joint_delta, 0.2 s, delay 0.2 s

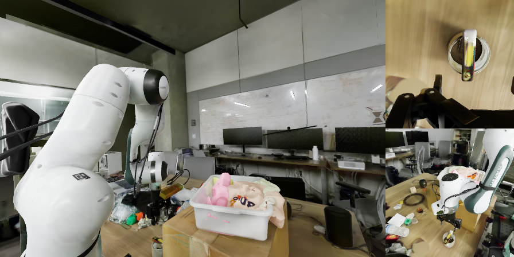R joints 1 23 23 -137 -23 157 -52, 443 224 159, 0 0 -100, -100 -8 0, 82. Camera -99 -391 602, 81 58 1, 58 -81 -5

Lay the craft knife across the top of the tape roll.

R491486509488512497486501
